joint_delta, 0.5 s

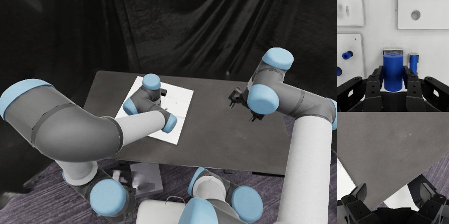R joints -205 -116 116 -89 -90 17, 330 -253 307, -2 1 -100, -66 -75 1, 85. L joints -213 -82 128 -136 -90 -18, 433 124 68, 0 0 -100, -27 -96 0, 31. Camera -87 49 963, 52 0 -85, 4 -100 3

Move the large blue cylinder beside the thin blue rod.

L500509504488500500469
